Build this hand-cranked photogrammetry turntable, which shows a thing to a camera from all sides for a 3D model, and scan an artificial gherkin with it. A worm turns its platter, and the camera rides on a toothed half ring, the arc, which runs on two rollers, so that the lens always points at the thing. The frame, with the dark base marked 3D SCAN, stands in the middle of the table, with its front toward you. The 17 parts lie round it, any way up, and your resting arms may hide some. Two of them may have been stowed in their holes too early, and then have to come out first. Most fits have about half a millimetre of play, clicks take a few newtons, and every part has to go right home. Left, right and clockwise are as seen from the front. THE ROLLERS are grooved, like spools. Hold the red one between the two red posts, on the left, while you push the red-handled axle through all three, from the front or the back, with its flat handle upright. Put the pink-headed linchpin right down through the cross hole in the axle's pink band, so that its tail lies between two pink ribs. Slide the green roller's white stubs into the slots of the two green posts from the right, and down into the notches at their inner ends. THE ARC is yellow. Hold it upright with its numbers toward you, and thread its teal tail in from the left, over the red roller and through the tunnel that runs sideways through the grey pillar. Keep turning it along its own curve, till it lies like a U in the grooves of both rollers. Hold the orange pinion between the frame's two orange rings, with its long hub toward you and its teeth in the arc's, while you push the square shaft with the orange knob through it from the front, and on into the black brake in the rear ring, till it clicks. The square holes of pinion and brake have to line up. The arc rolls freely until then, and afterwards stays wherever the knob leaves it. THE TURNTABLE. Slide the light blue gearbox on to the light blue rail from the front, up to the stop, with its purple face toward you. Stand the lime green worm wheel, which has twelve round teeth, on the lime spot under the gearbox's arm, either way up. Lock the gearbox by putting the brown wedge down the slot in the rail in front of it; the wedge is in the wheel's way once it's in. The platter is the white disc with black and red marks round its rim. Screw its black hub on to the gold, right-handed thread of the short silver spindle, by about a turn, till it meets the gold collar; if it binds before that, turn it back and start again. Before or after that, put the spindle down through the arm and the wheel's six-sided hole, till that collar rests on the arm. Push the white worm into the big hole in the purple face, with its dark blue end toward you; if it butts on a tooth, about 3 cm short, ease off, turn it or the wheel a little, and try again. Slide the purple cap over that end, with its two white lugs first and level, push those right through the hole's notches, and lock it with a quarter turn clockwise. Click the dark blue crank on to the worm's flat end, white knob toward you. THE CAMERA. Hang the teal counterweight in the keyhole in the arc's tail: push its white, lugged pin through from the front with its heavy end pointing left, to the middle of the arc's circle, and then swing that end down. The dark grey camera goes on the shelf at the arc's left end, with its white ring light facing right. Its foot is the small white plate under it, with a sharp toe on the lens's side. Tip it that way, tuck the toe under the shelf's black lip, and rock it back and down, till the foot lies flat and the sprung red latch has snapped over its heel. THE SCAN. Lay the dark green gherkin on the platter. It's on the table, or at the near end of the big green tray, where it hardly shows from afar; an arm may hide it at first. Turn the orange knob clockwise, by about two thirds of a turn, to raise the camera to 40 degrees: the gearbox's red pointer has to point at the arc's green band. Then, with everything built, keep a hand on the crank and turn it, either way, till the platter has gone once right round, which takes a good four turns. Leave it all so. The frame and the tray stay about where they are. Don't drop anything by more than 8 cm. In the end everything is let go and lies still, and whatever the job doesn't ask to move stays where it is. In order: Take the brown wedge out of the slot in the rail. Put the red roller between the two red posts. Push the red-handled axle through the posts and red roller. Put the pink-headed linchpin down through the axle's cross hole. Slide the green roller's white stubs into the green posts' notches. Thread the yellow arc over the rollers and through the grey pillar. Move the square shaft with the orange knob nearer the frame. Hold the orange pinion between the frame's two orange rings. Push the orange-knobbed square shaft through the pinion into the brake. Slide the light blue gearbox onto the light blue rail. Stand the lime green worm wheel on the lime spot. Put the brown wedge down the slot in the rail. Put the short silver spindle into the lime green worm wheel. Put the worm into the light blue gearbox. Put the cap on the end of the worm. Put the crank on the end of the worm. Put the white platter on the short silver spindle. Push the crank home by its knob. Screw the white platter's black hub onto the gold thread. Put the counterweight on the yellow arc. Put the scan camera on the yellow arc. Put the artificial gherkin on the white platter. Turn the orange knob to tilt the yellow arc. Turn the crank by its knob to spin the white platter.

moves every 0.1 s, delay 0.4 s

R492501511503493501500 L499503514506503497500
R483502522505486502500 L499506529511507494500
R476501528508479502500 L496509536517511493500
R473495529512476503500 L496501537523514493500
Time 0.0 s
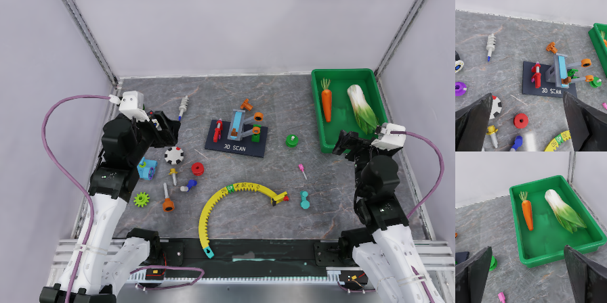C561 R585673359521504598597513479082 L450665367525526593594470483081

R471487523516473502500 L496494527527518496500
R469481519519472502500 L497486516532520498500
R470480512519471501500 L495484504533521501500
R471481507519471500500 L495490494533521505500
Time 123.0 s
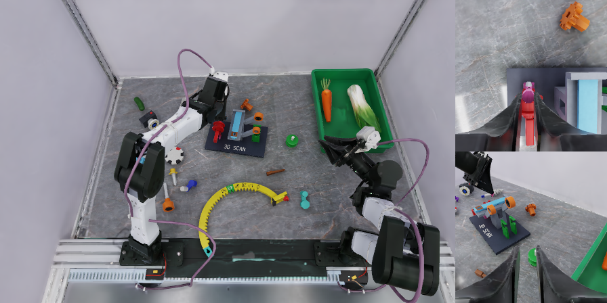C561 R564686364437485576577499564017 L484711408514569571598500481012

L500508500
L500510500
L500508500
L500508500
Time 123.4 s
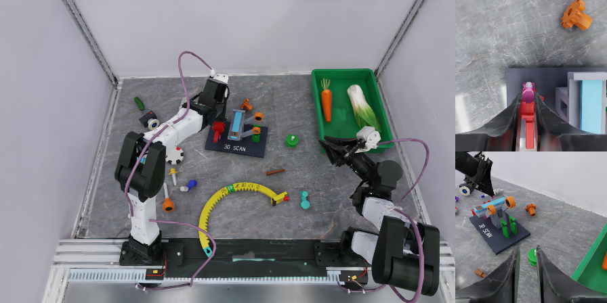C561 R564686364437485576577499564017 L484712408514569571598500481012

L500508499
L500507499
L500508499
L500508499
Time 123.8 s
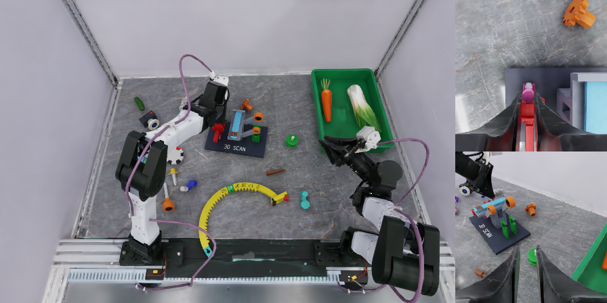C561 R564686364437485576577499564017 L484715408514569571598500481012

L500507499
L500505499
L500503499
L500503499
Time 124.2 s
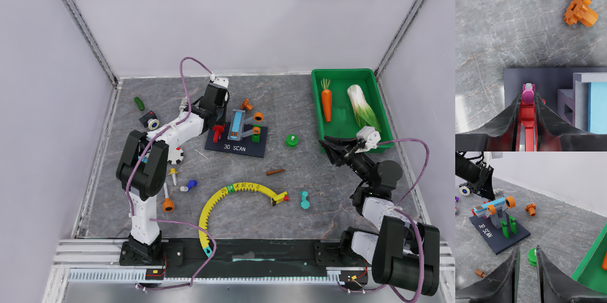C561 R564686364437485576577499564017 L484718408514569571598500481012

L500503499
L500503499
L500503499
L500503499
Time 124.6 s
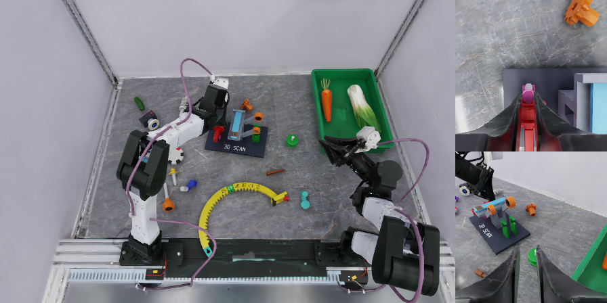C561 R564686364437485576577499564017 L484718408514569571598500481012

L500503499
L500503499
L500503499
L500503499
L500503499
L500503499
L500503499
L500500500
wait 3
L500500500500500500514
L500500500500500500512
L500500500500500500511
L500496500
L500495499
L500495499
L500495499
L500495499
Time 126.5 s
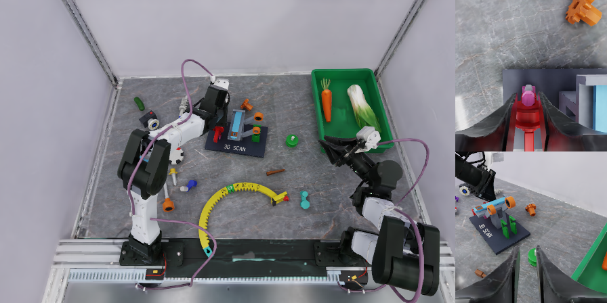C561 R564686364437485576577499564017 L484719408514569571598500481023

L500495499
L500495499
L500495499
L500496499
L500496499
L500496499
L500496499
L500496499
L500496499
L500497499
L500497500
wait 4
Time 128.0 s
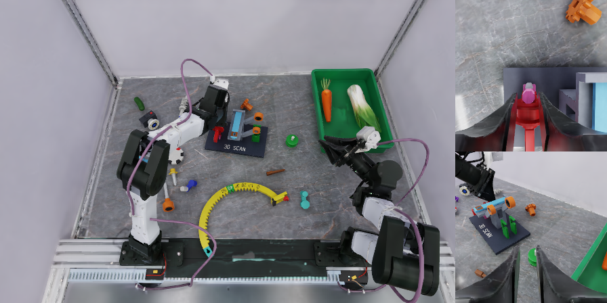C561 R564686364437485576577499564017 L484719408514570571598500481023

hold
L501499502
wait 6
R499501507494500505528 L501492494
R499503514487500509528 L501485487501501500500
R499504521481500513520 L497480483501501498500
R500507524477501515500 L492477481502500497500
R498510523475500516500 L485481492504500491500
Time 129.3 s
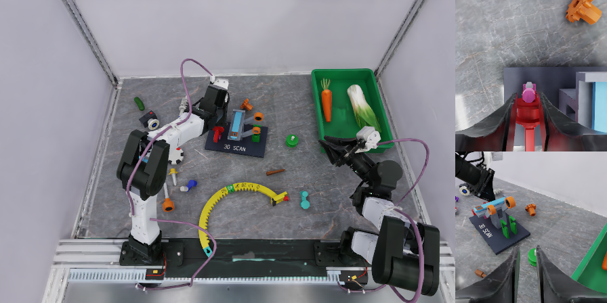C561 R564686364437485576577499564025 L484719408514570571598500481023

R496513522473500516500 L480487501506500485500
R495514521473501517500 L473488511509501480500
R494514520473501517500 L470483517513501476500
R494515519472501516500 L473473515518504476500
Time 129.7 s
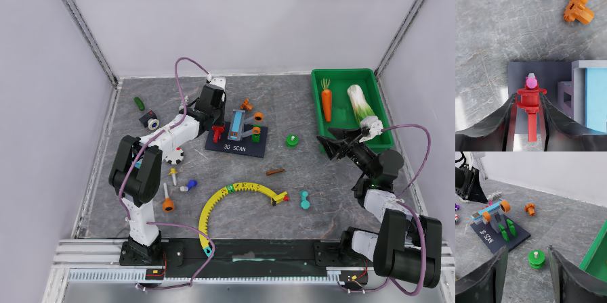C561 R566685371440490580578517560045 L482711403516567573598498480023

R494514519472501516500 L477464512521507475500
R493513517473502515500 L478459506524509477500
R491515515473502515500 L477457502526510479500
R491514509479501512500 L487465500521509485500
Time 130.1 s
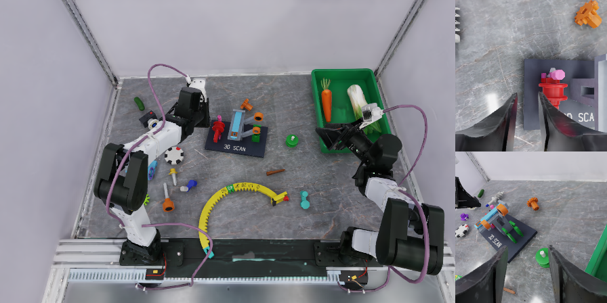C561 R566688378443500582575542552045 L469711405524559577597482483023

R491513509480501511500 L489464495521510488500
R491512509480501511500 L487464490522511490500
R491508509483501509500 L485470488520509491500
R491508508483501509500 L481470483521509493500
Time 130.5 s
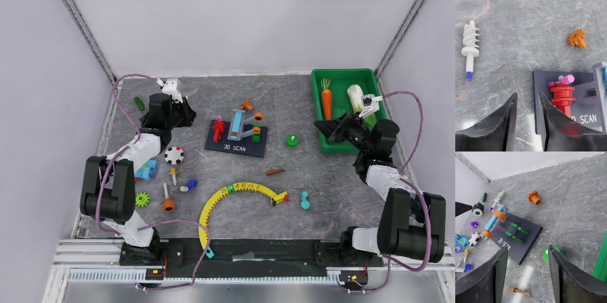C561 R566690383446512583570561537045 L458703404536539585592468476023

R490509507482501509500 L484469478522510495500
R490509507483501509500 L486473476520510496500
R490509507482501509500 L486473471521510498500
R489510506481502509500 L488474468522511500500
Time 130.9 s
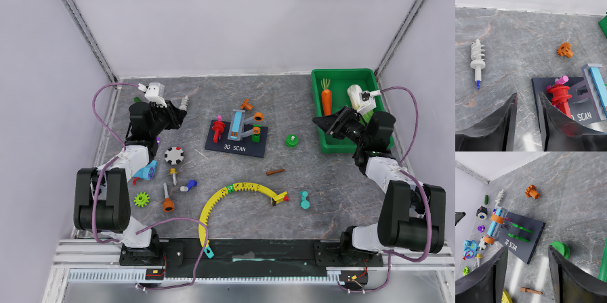C561 R566693386447520583566571525045 L452696401543522588587465466023

R489509506482502509500 L490479466520511502500
R489510505482502509500 L491482462520511504500
R489511505481502509500 L494484459520512506500
R489510504482502509500 L495488457519511507500
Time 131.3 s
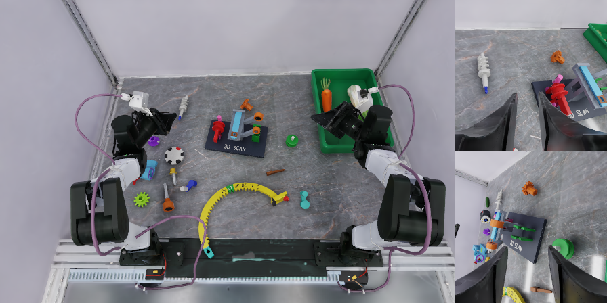C561 R565695389449529581561578511045 L445691393548506588584469456023

R488509504482502508500 L498492455518511509500
R488509503481503508500 L501496454517511511500
R488509503482503508500 L503499454515510512500
R487511503479504508500 L504499468511508509500
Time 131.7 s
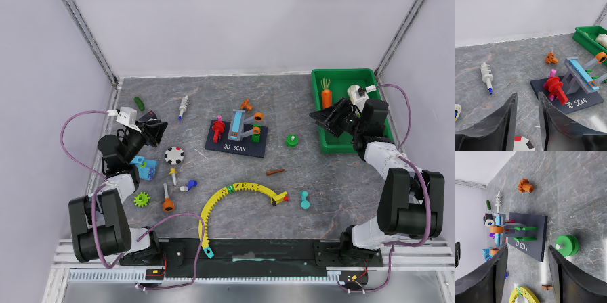C561 R565698392451538578556583495045 L440687381554493584582480446023

R487513502477505509500 L505499483506506506500
R486514502474506509500 L505500494502504502500
R486515500473507509500 L502504498
R486516498472507508500 L501505499
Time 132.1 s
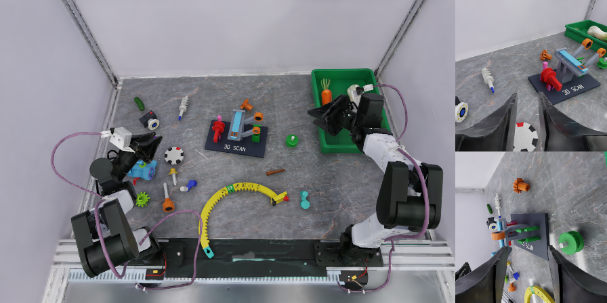C561 R564700394452547574550584479045 L439686368561486578579497438023

R486516496472508508500 L500506500
R486516495471508507500 L500506500
R486516493471509506500 L499506501
R486516491471509505500 L499505501
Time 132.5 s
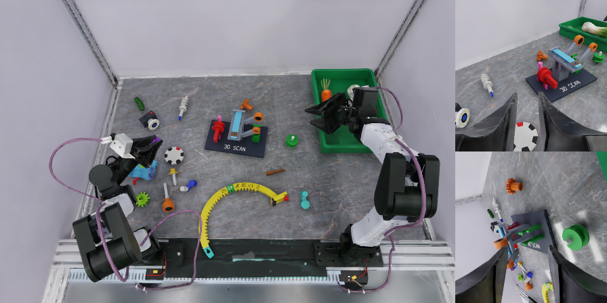C561 R562703397455559567542580457045 L440684366564484575577502436023

R487516489471510505500 L499503501
R487516487470510504500
R488516486470511503500
R487516484470511502500
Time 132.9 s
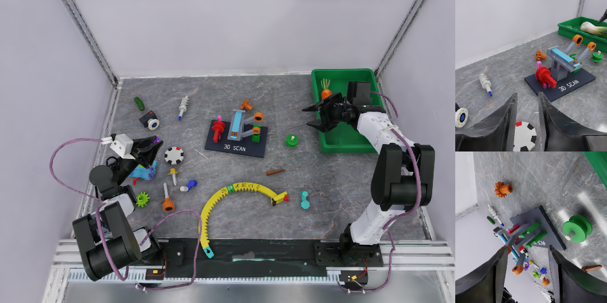C561 R560706398458572555534569436045 L440686366564485575576500435023

R488515481470511501500
R489515479470512500500
R489513478470512499500
R490512477471511498500
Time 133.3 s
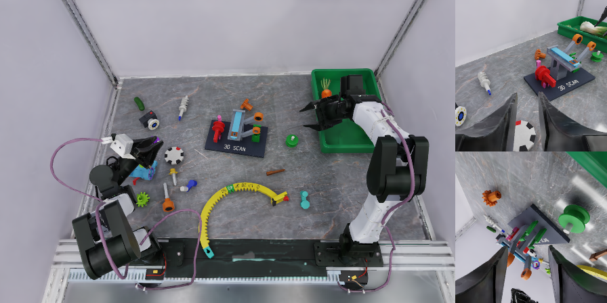C561 R559709397462582542525553419045 L440686366564485575576500435023

R490511476472510498500
R492510477475509498500
R493509476477508497500
R493508476477508497500
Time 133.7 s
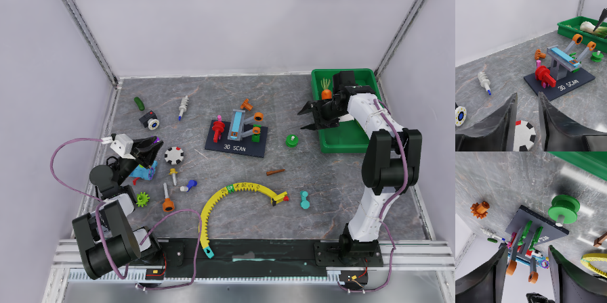C561 R557711395466591526515533407045 L440686366564485576576500435023

R492507476478508496500
R492507479482506497500
R493506481486504498500
R494505484489502500500
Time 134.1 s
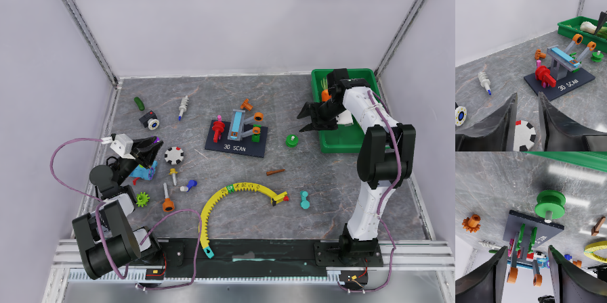C561 R557713392471595513508516402045 L440686366564485576576500435023

R495504488492501500500
R494503490493500501500
R494503490493500501500
R494503491494500501500
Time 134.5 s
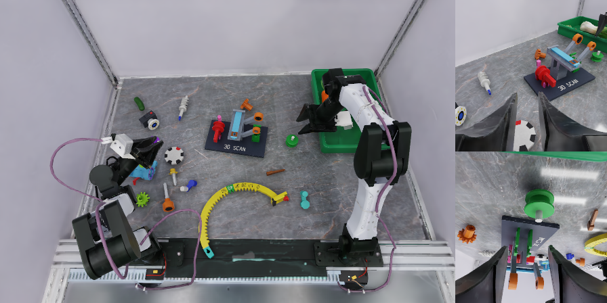C561 R556713390474596506503507400045 L440686366564485576576499435023

R494502493496499501500
R496500496
R498499498
hold
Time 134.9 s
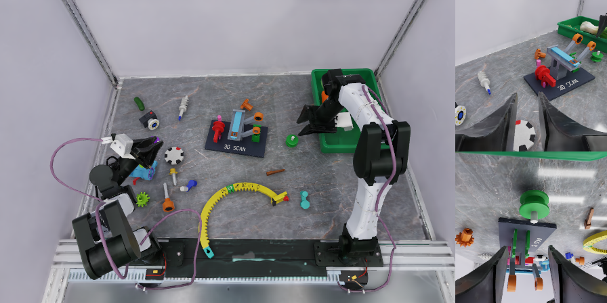C561 R556714388475597501503502400045 L440686366564485576576499435023

hold
hold
R497507502501496501485
R494514502501493501485
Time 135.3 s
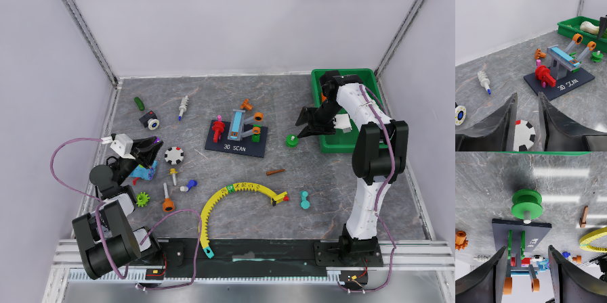C561 R555714387475597499503500400045 L440686366564485576576499435023

R494516503501492501489
R493518503501493501500
R494515503502495501500
R495513503503496501500
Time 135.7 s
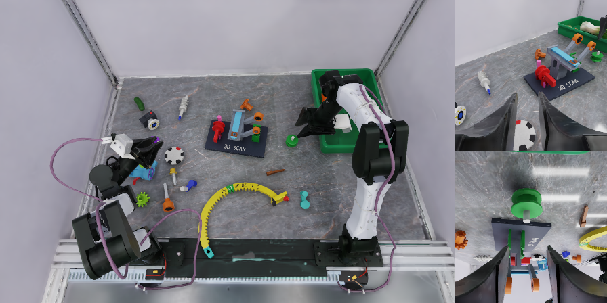C561 R555715387474597498504499400031 L440686366564485576576499435023

R496511501503497501500
R497513499501497500500
R497514498
R497515498
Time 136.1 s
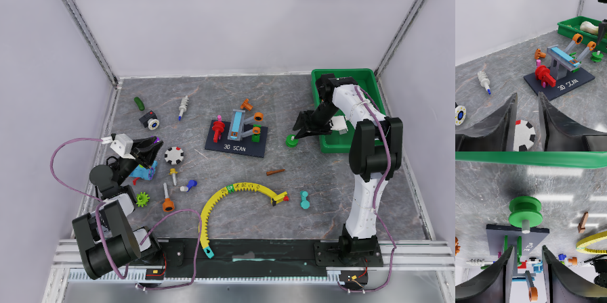C561 R553719387474596497508499400030 L440686366564485576576499435023

R497517498
R498515497
R498512498
R499509498
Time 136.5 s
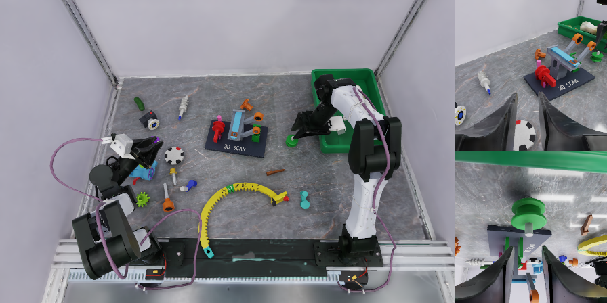C561 R552721388473596497508499400030 L440686366564485576576499435023

R499508497
R500508497
R500508497
R500506497
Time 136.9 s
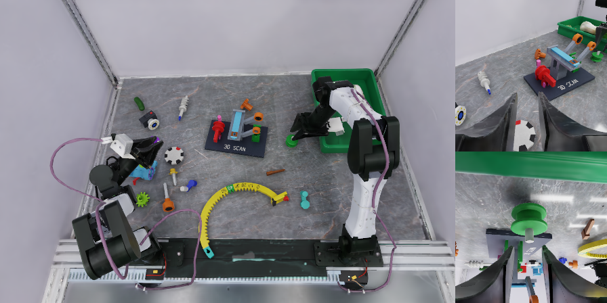C561 R552723388473596497509499400030 L440686366564485576576499435023

R500504499
hold
hold
R500500500501500500470
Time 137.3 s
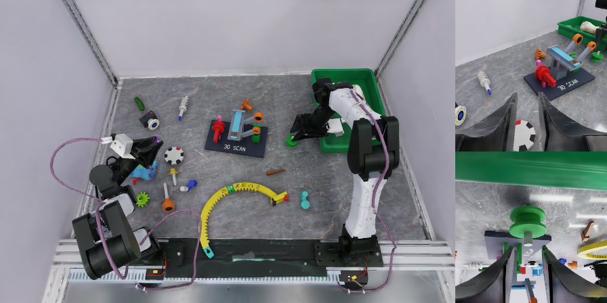C561 R552724387473596496509499400030 L440686366564485576576499436023

R500500499500500500470
R500500499500500500482
R500499499500500500492
R500499499500500500492
